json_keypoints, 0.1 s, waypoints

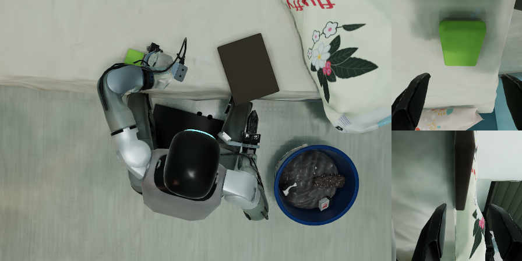R 198 -166 466, 99 12 -2, 2 1 100, 45. L 267 206 531, 2 40 -92, -100 7 1, 77. Camera 145 3 1895, -3 0 -100, 25 -97 -1
{"right": {"points": [78.8, -180.1, 468.0, 197.3, -166.0, 433.0, 198.5, -165.6, 498.3]}, "left": {"points": [264.9, 158.5, 640.7, 218.3, 209.6, 531.3, 315.0, 203.3, 530.2]}}

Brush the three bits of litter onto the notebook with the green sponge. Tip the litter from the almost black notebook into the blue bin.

{"done": true}
